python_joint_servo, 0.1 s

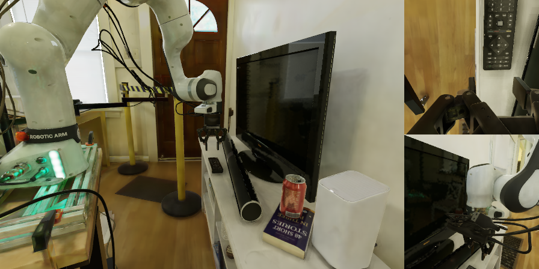R joints 3 35 8 -119 -18 153 134, 558 110 126, -1 -5 -100, 95 -32 0, 50. Camera 167 -666 433, 39 88 -27, 92 -40 0
arm.servo_j([0.053, 0.617, 0.132, -2.082, -0.310, 2.677, 2.340])
arm.gripper.move(0.050)

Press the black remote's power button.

arm.servo_j([0.037, 0.512, 0.148, -2.177, -0.290, 2.659, 2.333])
arm.gripper.move(0.087)
